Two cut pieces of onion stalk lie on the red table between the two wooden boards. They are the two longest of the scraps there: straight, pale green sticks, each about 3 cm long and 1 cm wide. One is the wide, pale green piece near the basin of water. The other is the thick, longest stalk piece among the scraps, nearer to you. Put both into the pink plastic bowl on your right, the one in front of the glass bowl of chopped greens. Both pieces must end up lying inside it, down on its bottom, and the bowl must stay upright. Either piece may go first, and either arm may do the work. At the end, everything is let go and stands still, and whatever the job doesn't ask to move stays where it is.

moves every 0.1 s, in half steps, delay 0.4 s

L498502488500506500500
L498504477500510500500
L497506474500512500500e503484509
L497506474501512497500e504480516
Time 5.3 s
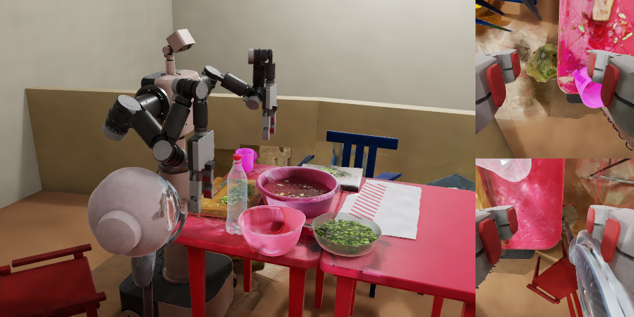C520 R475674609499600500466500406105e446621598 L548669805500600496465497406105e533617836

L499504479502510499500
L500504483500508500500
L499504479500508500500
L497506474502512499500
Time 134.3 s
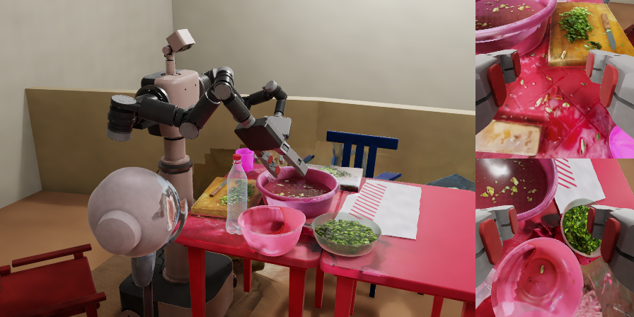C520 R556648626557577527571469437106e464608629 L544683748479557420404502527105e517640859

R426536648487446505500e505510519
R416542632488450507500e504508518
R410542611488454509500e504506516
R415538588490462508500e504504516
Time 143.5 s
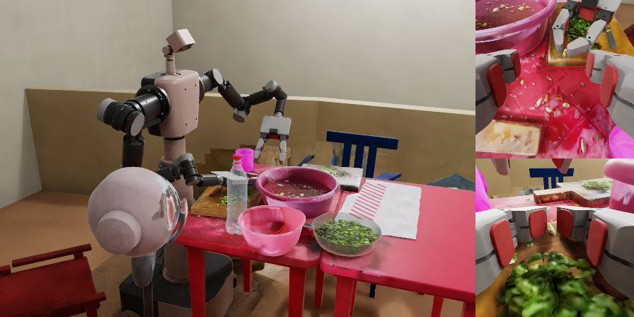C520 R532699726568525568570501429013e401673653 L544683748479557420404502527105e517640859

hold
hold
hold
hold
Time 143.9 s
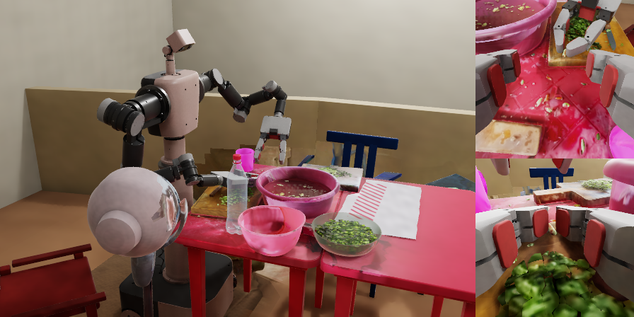C520 R532699726568525568570501429013e401673653 L544683748479557420404502527105e517640859

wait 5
R500494500
R500486500
R500486500
R500490500
R500490500
R498488501
R500492500
hold
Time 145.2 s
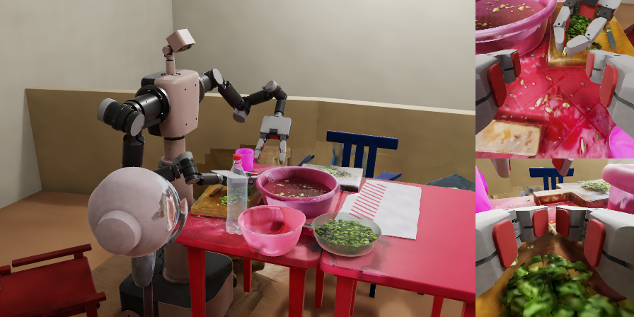C520 R532698726568526568570501429013e401673654 L544683748479557420404502527105e517640859

hold
hold
R491492503
R484484508
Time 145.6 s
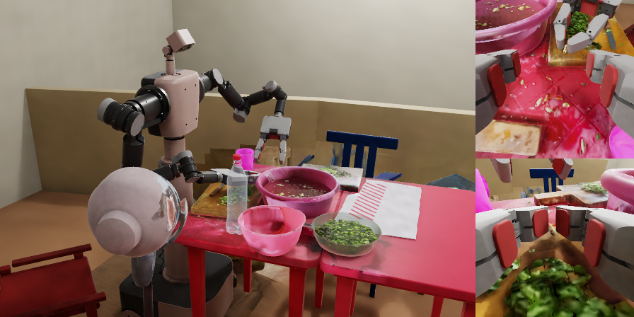C520 R532696726568526568570501429013e401673655 L544683748479557420404502527105e517640859

R489488506
R489486504
R483482506
R486484507
R486484507e488500496
R484482508e486500497
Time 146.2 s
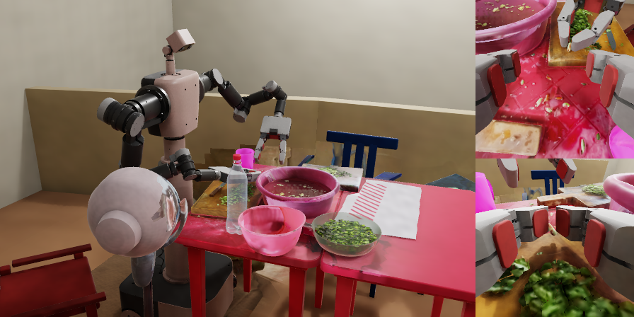C520 R529693727568526568570501429013e399673657 L544683748479557420404502527105e517640859

R483484506
R492490503
hold
hold
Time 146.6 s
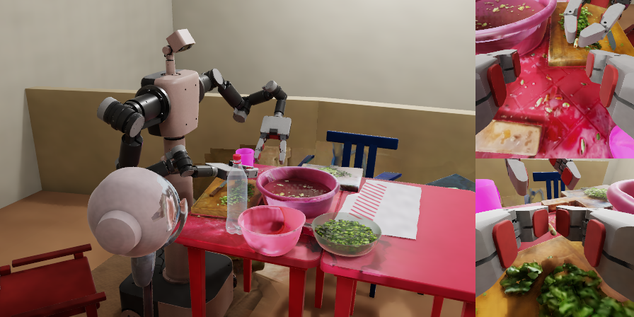C520 R526689729568526568570501429013e396672658 L544683748479557420404502527105e517640859

hold
R501498504500498500500e506502494
R507488508501494497500e522504486
R514474514501488497500e544504475
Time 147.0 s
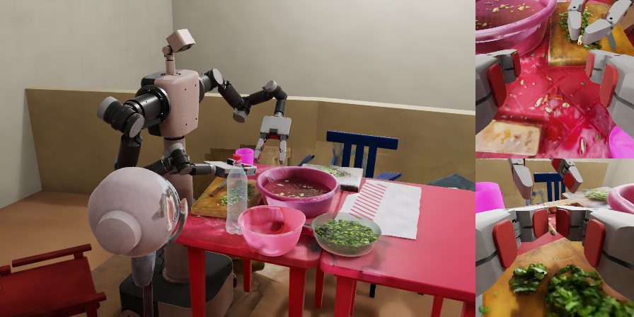C520 R525688729568526568570501429013e395672658 L544683748479557420404502527105e517640859

R517462517501484497500e565502464
R519448518501482496500e577498455
R517440517499478496500e592490450
R514432514497476497500e602478446
R511424507496476495500e603466444
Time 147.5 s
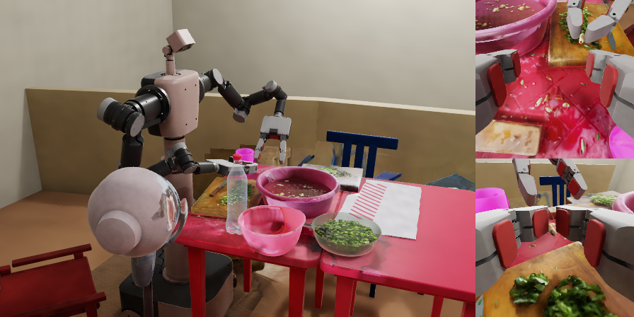C520 R526684732564524573575501434013e402673655 L544683748479557420404502527105e517640859

R507420502494476496500e599456443
R501420497492478496500e594446447
R494420494494480496500e580442452
R490428491494482496500e568442458
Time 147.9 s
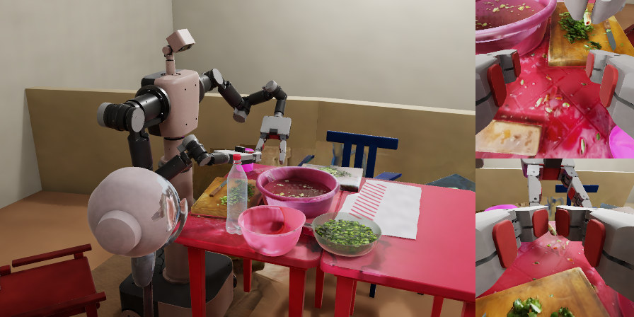C520 R528671736551524583585499448013e421669644 L544683748479557420404502527105e517640859

R490438491492486496500e556446467
R489452493495490498500e541456477
R494472496497494499500e521474488
R499490498e509490497
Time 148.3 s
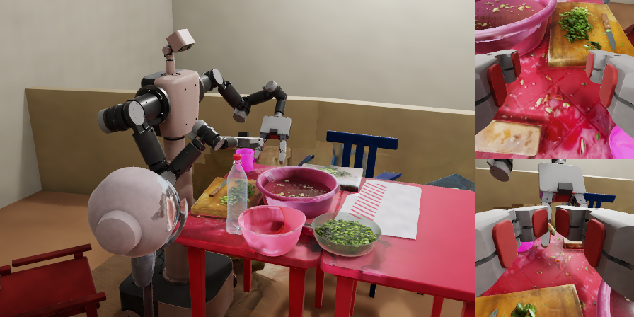C520 R527654736536527589593495464013e439659633 L544683748479557420404502527105e517640859

hold
hold
hold
hold
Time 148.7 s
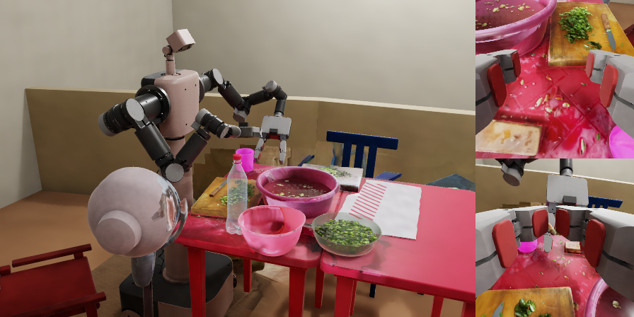C520 R525646735531530590595493470013e447651628 L544683748479557420404502527105e517640859

R510498488500502500500e503496497
R543494455497510499500e506490494
R581486411496520499500e512480487
R602474371496528499500e515472484
R609462342496534501500e517466481
R605448326501536502500e518462481
R590436321507536502500e517460481
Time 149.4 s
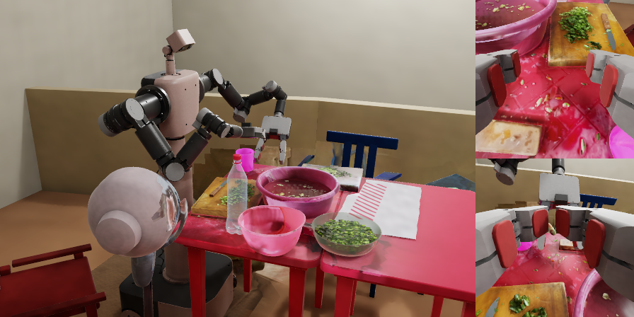C520 R531645728535531588593493465013e448649627 L544683748479557420404502527105e517640859

R569430326511534502500e515458482
R547430343513528502500e516458486
R529432368515522501500e513460489
R516440398515518501500e510468492
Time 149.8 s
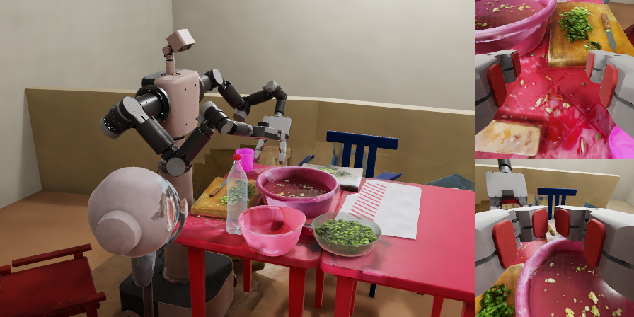C520 R554636693556532576582494443013e452642624 L544683748479557420404502527105e517640859

R506456428513512500500e507478495
R501474461508506499500e504488499
R502490487e502496499
hold
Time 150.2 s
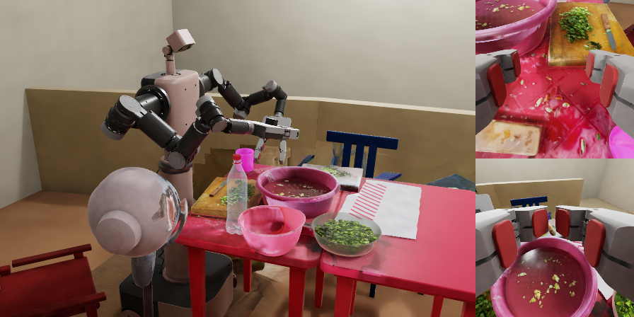C520 R563622661570526567569503427013e454634621 L544683748479557420404502527105e517640859

hold
hold
hold
R502504487499502498500e498502501
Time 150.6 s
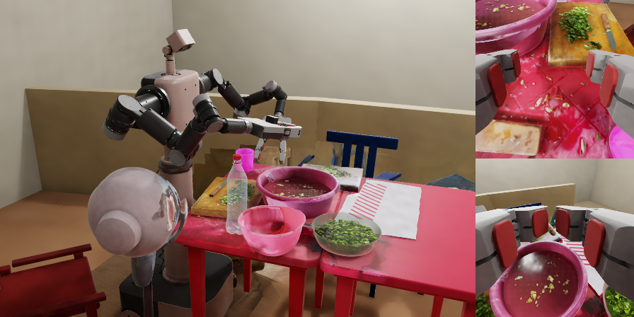C520 R564618653573523565565506425013e455631620 L544683748479557420404502527105e517640859

R508518450497510497500e496506501
R509538407495518498500e494508502
R504560375493522498500e492508503
R495580357492524501500e492510503
R479602354492526503500e491512505
R462618365493524505500e491516510
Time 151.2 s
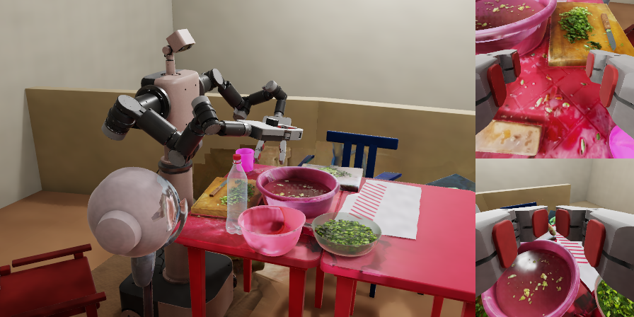C520 R565620645576522560561503421013e455632620 L544683748479557420404502527105e517640859

R449626389495520508500e493514509
R440628417497518510500e493514511
R438618446499512509500e494512513
R445598471501508508500e496508508
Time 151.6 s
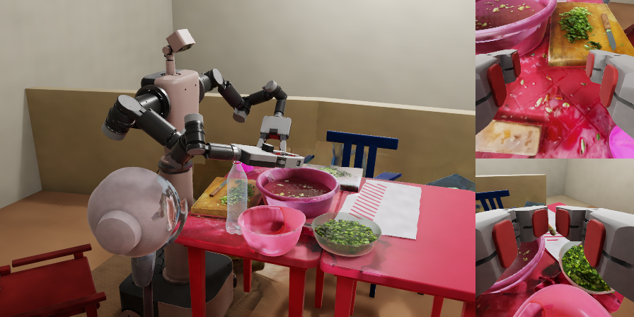C520 R562640615586527544546498411013e453634621 L544683748479557420404502527105e517640859

R457572486503506508500e498506507
R475542494e499502503
R494514500e500500500
hold
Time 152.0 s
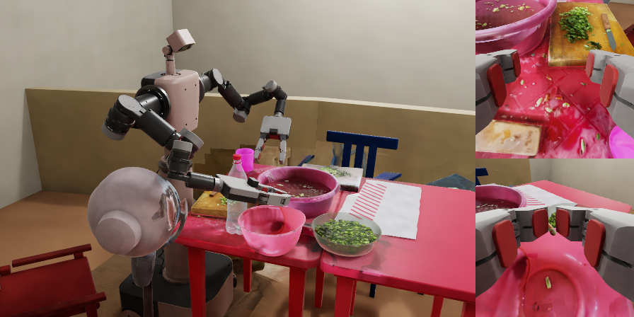C520 R549667598588534533536498407013e452637624 L544683748479557420404502527105e517640859

hold
hold
hold
R504510499499500504500e504494501
